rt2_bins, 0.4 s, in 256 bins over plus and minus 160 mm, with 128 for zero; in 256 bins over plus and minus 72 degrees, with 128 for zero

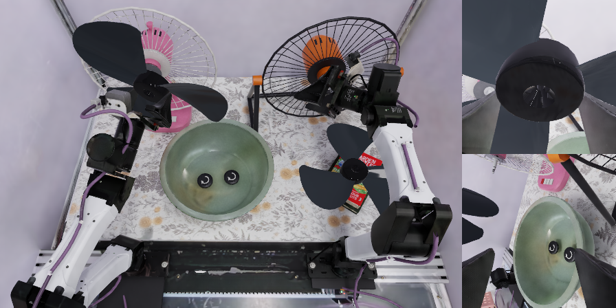R 373 -182 333, 60 75 -28, 29 -52 -80, 87. L 326 213 408, 92 -25 32, -28 -96 7, 84. Camera -171 11 966, 51 1 -86, 1 -100 -1

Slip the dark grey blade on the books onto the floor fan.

0 100 89 80 97 153 115 0 149 186 88 129 126 143 129
